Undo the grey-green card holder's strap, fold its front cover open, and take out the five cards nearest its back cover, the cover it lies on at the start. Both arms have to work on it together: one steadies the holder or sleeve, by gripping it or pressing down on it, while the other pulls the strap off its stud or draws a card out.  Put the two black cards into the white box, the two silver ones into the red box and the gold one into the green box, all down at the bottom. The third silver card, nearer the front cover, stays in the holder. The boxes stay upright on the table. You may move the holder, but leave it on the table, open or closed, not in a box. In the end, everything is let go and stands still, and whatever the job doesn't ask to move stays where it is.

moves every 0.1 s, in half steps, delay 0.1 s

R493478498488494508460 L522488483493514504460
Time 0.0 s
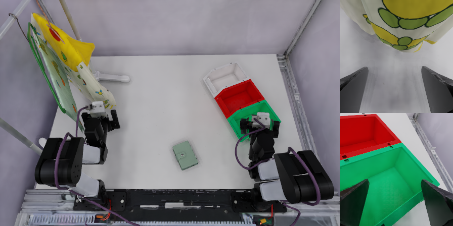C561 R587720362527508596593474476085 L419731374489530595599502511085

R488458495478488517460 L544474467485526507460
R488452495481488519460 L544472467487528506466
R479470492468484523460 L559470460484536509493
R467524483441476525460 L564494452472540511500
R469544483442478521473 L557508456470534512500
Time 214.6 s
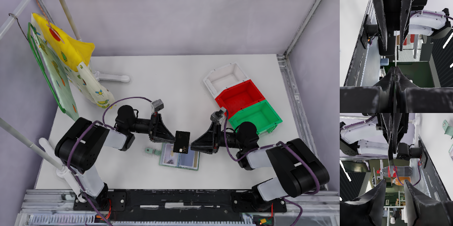C561 R511705327401502513502600500029 L499704332599500486500400499000

R501504504
R499506504
R499506504
R499506504
R499506504
R499506504
R501506504
R501504502
hold
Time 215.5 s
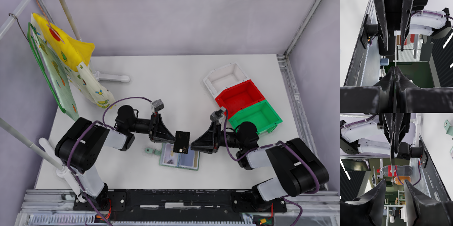C561 R511705326401502513502600501029 L499704332599500486500400500000

hold
hold
R492500502
R484500503
R478498503
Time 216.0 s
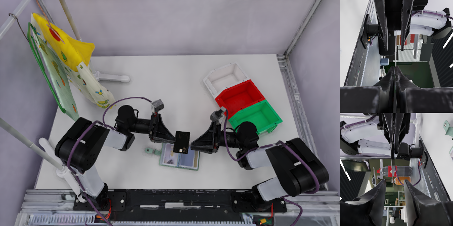C561 R510705327401502513502600501029 L499704332599500486500400500000

R482498504
R485498505
R485498505
R480498504
R480498502
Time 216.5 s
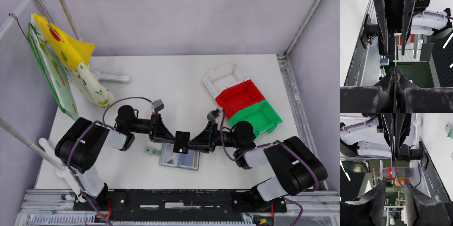C561 R507705327401502513502600500029 L499704332599500486500400500000

R487498504500500500470
R492498502500500500470
R497498503500500500481
hold
hold
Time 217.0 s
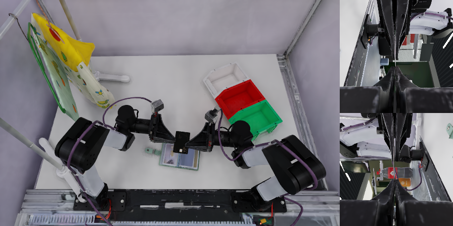C561 R506705327401502513502600500000 L499704332599500486500400500000

hold
hold
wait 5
L502500499500500500526
L502500499500500500526
L502500499500500500522
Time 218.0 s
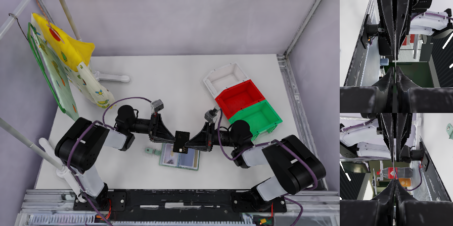C561 R505705328401502513503600500000 L499704332599500486500400500014

R503504495
R504504494
R504504494
R504504494
R503504495
R503504495
R528498510498506492500 L478508505501500508500
R555492526496510487500 L459516509503500516500
R567486533497512484500 L448518508502500520500
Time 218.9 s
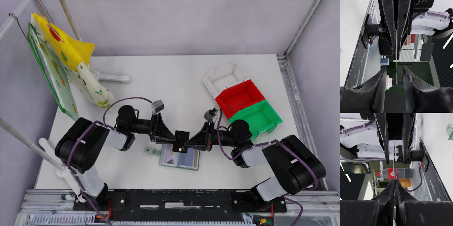C561 R506705329401504514504600498001 L499705332599502486502400500025

R561482547498514480500 L447518506506502525500
R546488557493512473500 L461524502506508532500
R532492559491512471500 L472528498504510532500
R533494563490514468500 L473534494502508537500
R536498566487518466500 L468538493501506542500
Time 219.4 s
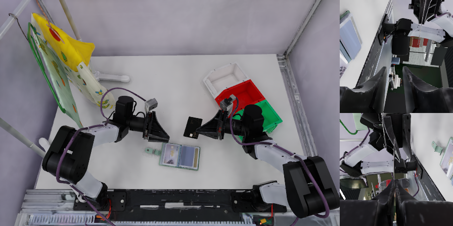C561 R517701341405516527515599495001 L492710336598518487518402496025

R534498560490518468500 L470532493502504539500
R537498568491520467500 L472532497503504541500
R535504571489522466500 L472534498503502541500
R534506567488520468500 L475530502502502537500
R536504572489522466500 L478532505502502539500
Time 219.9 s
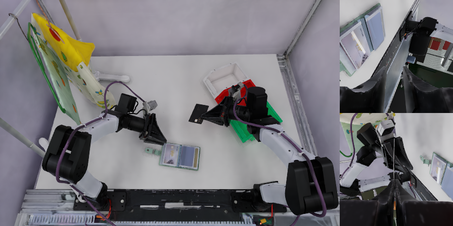C561 R523698355413533537531594486001 L488718335590542487541409493025

R541504575490524463500 L479532507503502541500
R537502570491522467500 L483528507503502537500
R542504573491522465500 L483526506503504537500
R545506574491524465500 L483528506504504539500
R543506568491522467500 L485524507503502537500
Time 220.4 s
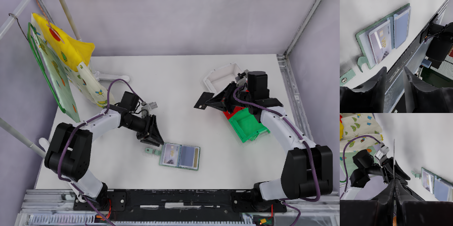C561 R529698369427551546544586475001 L484726336577562487561421490025

R547506573491522467500 L490512507502502525500
R549510575491524465500 L495500504500500515500
R546510571491522467500 L497492505
R550512572493522466500 L502488506
R552514571493524465500 L504484505
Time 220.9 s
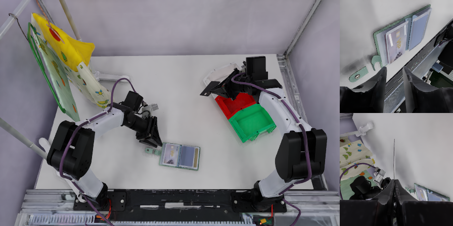C561 R536700383444565551554575463001 L482730337568572488572431489025

R551512568493522466500 L506484504
R553512573493522465500 L506484504
R555512573491524465500 L504490501
R554510569491522467500 L503494497
R554514569491524465500 L503498497
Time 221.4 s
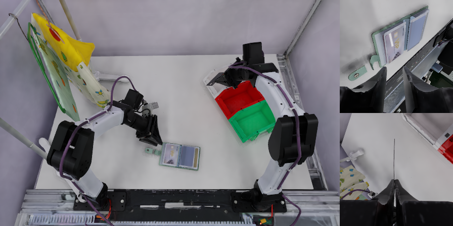C561 R543702398465576555561563452001 L482728338568573488572431489025

R554514563489524466500
R553512561490522468500
R544508538492518475500
R540508527491516480500
R534506521492514482500
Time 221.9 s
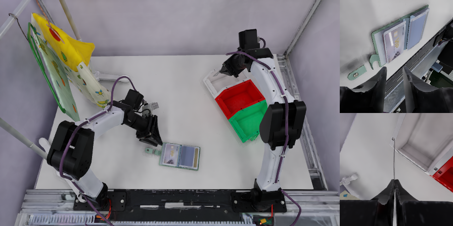C561 R550705411484582554564551442001 L482728337568573488572431489025

R533500529494514483500
R529502526495512485500
R526504517496512487500
R523502514496510487500
R521498512496510489500
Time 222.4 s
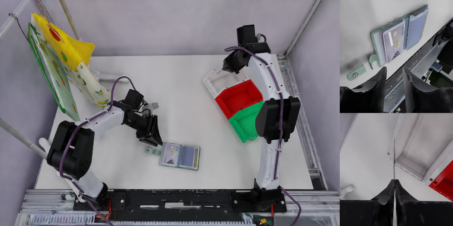C561 R554707416493585553565544437001 L482728337568572487571431489025

R520494517497510490500
R517496513497510490500
R515498508495508491500
R513498502496506493500
R510498497496504495500
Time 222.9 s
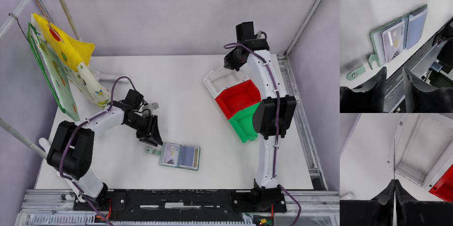C561 R557707419499585552564540435001 L482728337568572487571431489025

R509496495
R507494496
R506494498
R504494501
R503494501
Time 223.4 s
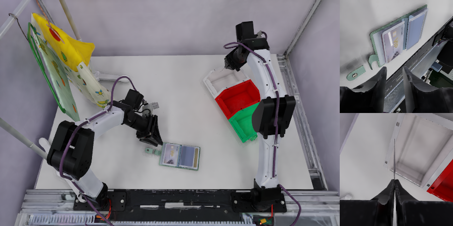C561 R557707418501586551564539433001 L483728337568572487571431489025

hold
hold
hold
hold
hold
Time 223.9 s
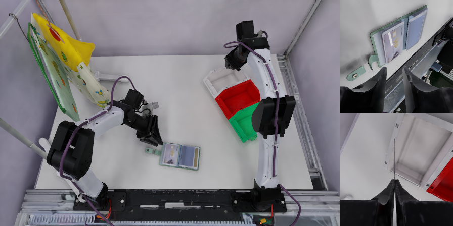C561 R558707418502586550564538433001 L483728337568572488571431489025

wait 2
R499528504
R502558506
R502566506
R502558508
R502528520515500501500
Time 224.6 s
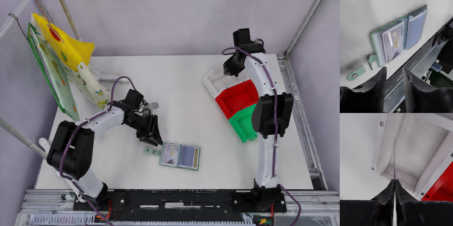C561 R558718417502589545564533431001 L483728337568572488571431489025

R502520525518500503500
R502514520515500501500
R504498518515500501500
R504492518515500501500
R505496509511500501500
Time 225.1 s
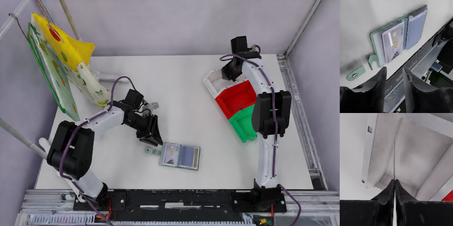C561 R558727419502588547564535431001 L483728337568572488571431489025

R504496507509500501500
R504492507509500501500
R506496504509500501500
R505500503509500501500
R506502500506500500500
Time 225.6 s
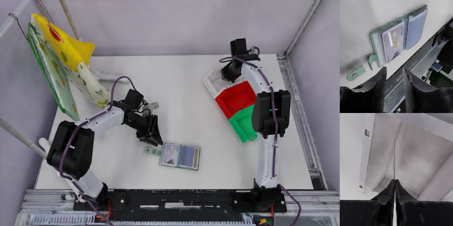C561 R557730419502588548564536432001 L483728337568572488571431489025

R506490504509500501522
R506488500506500500522
R506486500504500501519
R506482500
R506482500
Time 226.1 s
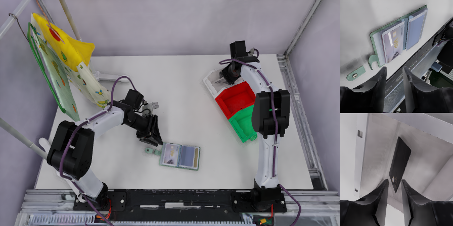C561 R557732419502587549563537432021 L483728337568572488571431489025

R506482500
R504482501
R502480499
R501478502506498500500
R499478503506498500500
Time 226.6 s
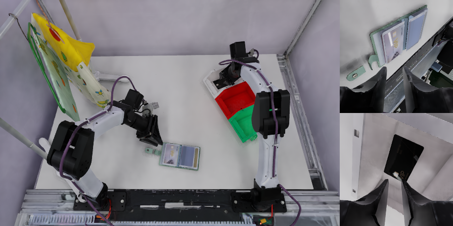C561 R557733419502587549563537432021 L483728337568572488571431489025

R499484503
R501494502
R500504500
R501508497
R501508497
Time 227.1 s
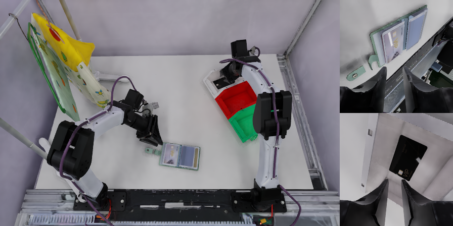C561 R557729420501585552563539433021 L483728337568572488571431489025

R499508498
R499508498
R499508498
R499508498
R499508498
R499508498
R499506498
R499462492
R499418484
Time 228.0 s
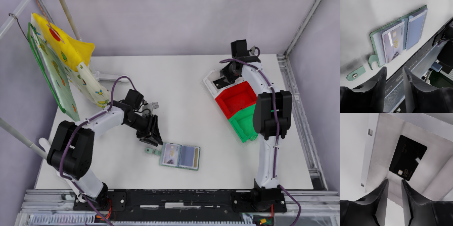C561 R557729420501586552564539434021 L483728337568572488571431489025

R492382469496496501478
R485354461499492503478
R472380433494484502487
R465414412489476504500
R452448398484470503500
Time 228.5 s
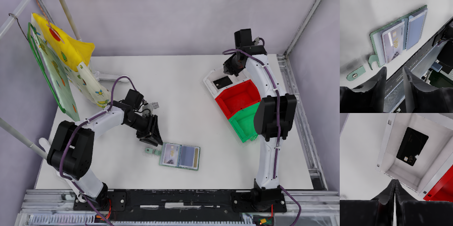C561 R557713416499586550566538435000 L483728337568572488571431489025

R443476394482466504500
R440492391480466502500
R441494395482466504500
R442488399485466505500
R445484400487466504500
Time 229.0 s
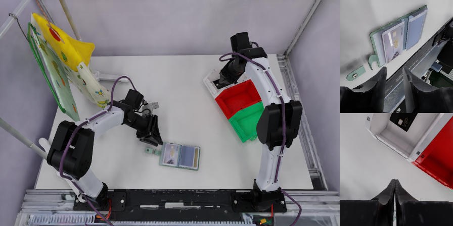C561 R548710399490591540576533444000 L483728337568572488571431489025

R445484402487466504500
R445488400487464504500
R445492400485464505500
R447494400485466505500
R447494401485466505500
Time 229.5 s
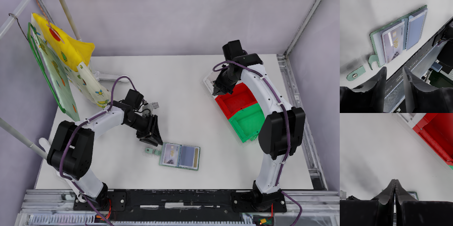C561 R539709383481594530585531458000 L483728337568572488571431489025

R447494400485468505500
R452494410487472504500
R452498410487472504500
R452500408485472505500
R456502415485474505500
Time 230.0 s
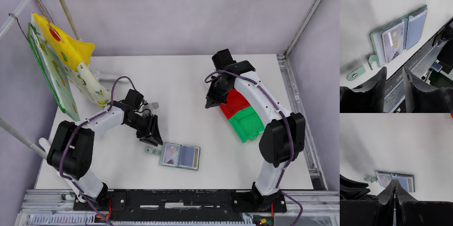C561 R530709368475595519591530471000 L483728337568572488571431489025

R452508415487476504500
R448514416487476504500
R452516423489480504500
R446524436490482503500
R442532445495488504500
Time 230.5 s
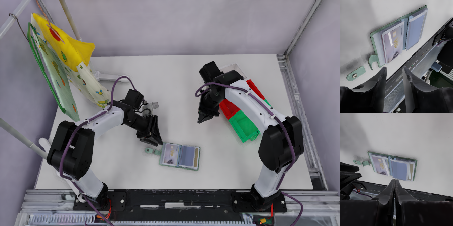C561 R521713353472596506594528483000 L483728337568572488571431489025

R445532455497492503500
R449536464
R450536476
R455538485501504502500
R458538488
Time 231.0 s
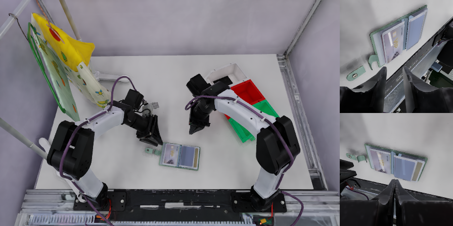C561 R513721345472596502595528490000 L483728337568572488571431489025

R462540491
R468548491497506499500
R472558490494508496500
R472562490494506496500
R479550492496506495500
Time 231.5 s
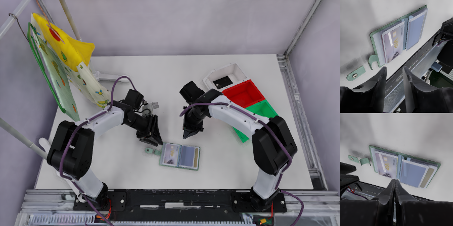C561 R507726343470595503595530490000 L483728337568572488571431489025

R483546493496506495500
R486542494497506497500
R486546494496506495500
R489542493494504496500
R491540492494504496500
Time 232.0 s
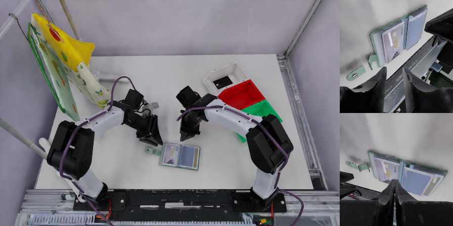C561 R504731343470595504595530490000 L483728337568572488571431489025

R494536494496504495500
R496538493496504495500
R495540491494504496500
R493542492494504496500
R495536491494504496500
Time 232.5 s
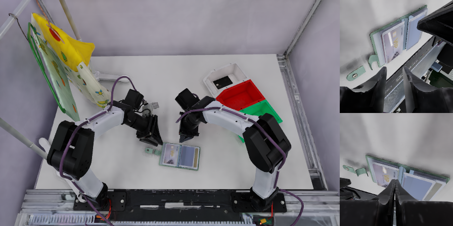C561 R504735343470595504595530490000 L483728337568572488571431489025

R496530493494504496500
R496522493494504496500
R498522492494504494500
R497522490494504494500
R497520490494504494500
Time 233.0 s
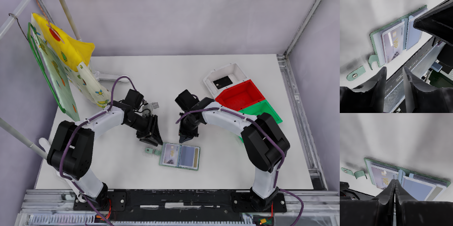C561 R504736343470595504595530490000 L483728337568572488571431489025

R498516492496504495500
R499508496
hold
hold
hold
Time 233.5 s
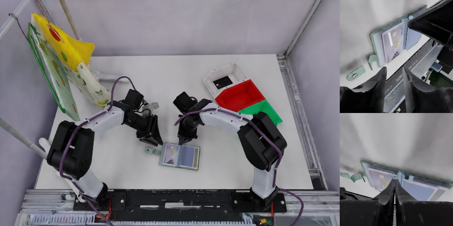C561 R503739341472596503595528487000 L483728337568572488571431489025

R499506498
R499510498
R497514497
R497518497
R497516499
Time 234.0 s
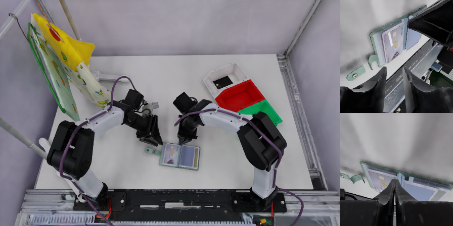C561 R503740341472596503595528487000 L483728337568572488571431489025

R499512498
R501506497
R501504497
hold
hold
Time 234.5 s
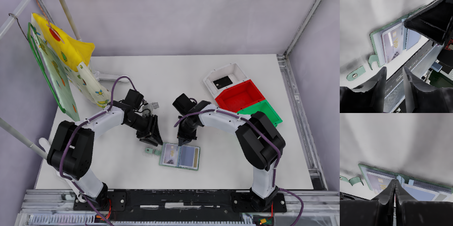C561 R503741341472596503595528487000 L483728337568572488571431489025

hold
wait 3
R500504500
R500510500
R500510500
R500516500
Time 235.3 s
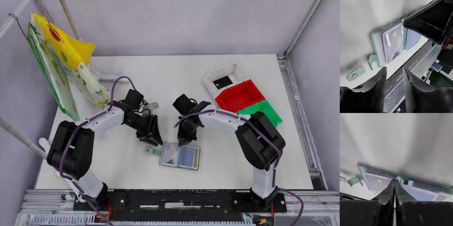C561 R503742341472596503595528487000 L483728337568572488571431489025

R502520499
R502518499
R502518499
R502516499
R502516499
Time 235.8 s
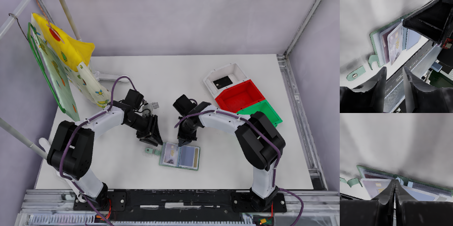C561 R503742341472596503595528487000 L483728337568572488571431489025

R502516499
R502516499
R502516499
R502516499
R502516499
R502516499
R502516499
R502516499
R502516499
R502516499
R502516499
R502516499
R502516499 L507508496
R502516499 L514516491501500502500
R502516499 L514516491
R502516499 L515518495
R502516499 L513518502505498503500
R502516499 L514520504505498503500
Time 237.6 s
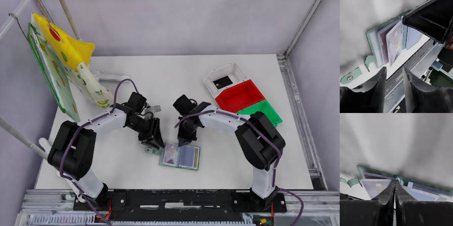C561 R503742341472596503595528487000 L484730335568572486571431489025

R502516499 L512516505
R502516499 L513514506
R502516499 L511514507505498503500
R502516499 L512516505506498504500
R502516499 L513518502504498505500
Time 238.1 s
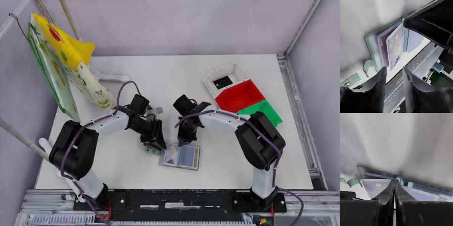C561 R503742341472596503595528487000 L486732334567573486572432489025

R502516499 L509516503
R502516499 L506512506
R502516499 L503508510
R502516499 L501504510
R502516499 L501504510
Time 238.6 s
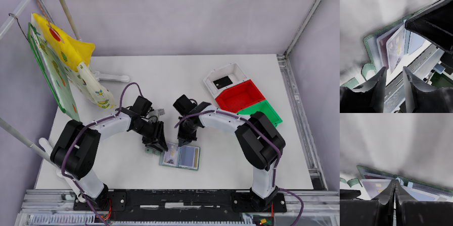C561 R503742341472596503595529487000 L488734333566574486573433489025

R502516499 L501504508
R502516499 L502504508
R502516499 L502502506
R502516499
R502516499
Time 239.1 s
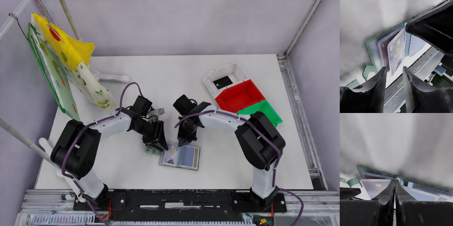C561 R503742341472596503595529487000 L488734334565575488574433488025

R502516499
R502516499
R502516499
R502516499
R502516499
R503516501
R502516499
R502514499 L504504499
R502516499 L508510498
R502516499 L512514498
R502516499 L512516498
R502516499 L508512499
